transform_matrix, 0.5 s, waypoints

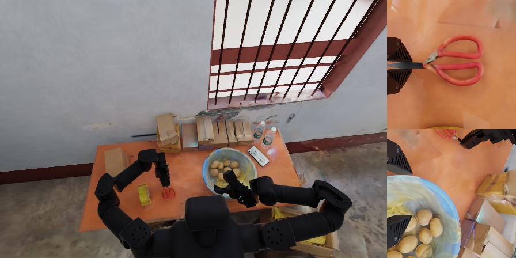R 310 -126 197, 52 37 -77, 58 -82 0, 68. L 408 208 46, 0 0 -100, -16 99 0, 11. Camera -80 41 1336, 56 -3 -83, -7 -100 -1
right matrix: 0.629 0.578 0.521 0.310 0.447 -0.816 0.367 -0.126 0.637 0.002 -0.771 0.197; gripper: 0.068
left matrix: -0.987 -0.162 0.001 0.408 -0.162 0.987 0.003 0.208 -0.001 0.003 -1.000 0.046; gripper: 0.011

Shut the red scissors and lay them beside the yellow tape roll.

right matrix: 0.636 0.577 0.512 0.309 0.451 -0.817 0.361 -0.126 0.626 0.001 -0.780 0.198; gripper: 0.069
left matrix: -0.996 -0.094 0.000 0.417 -0.094 0.996 0.000 0.232 0.000 0.000 -1.000 0.028; gripper: 0.000
